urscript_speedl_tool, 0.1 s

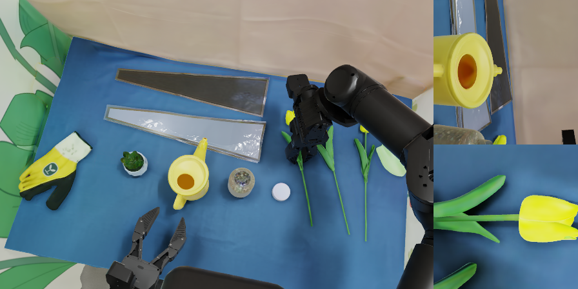R 221 994 246, 3 98 -19, 99 -1 14, 20. L -109 884 77, 36 38 85, 92 0 -39, 56. Camera 1011, 0 96 27, 100 0 0

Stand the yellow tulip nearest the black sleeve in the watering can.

speedl(in_tool([-0.012, 0.001, -0.048, -0.02, 0.00, 0.00]), a=5) # right
rq_move(255) # right
speedl(in_tool([0.000, 0.000, 0.000, 0.00, 0.00, 0.00]), a=5) # left
rq_move(123) # left
